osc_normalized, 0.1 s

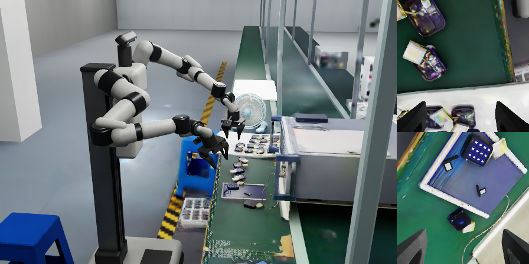R 418 -264 158, 39 17 -90, 70 59 41, 60. L 462 107 125, 1 -1 -100, -96 29 -1, 54. Camera 480 -1756 828, -9 93 -34, 100 10 0

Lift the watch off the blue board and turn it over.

[0.036, 0.046, -0.035, -0.018, 0.088, -0.100, -0.35, -0.008, 0.008, 0.000, 0.003, 0.010, 0.005, -0.23]
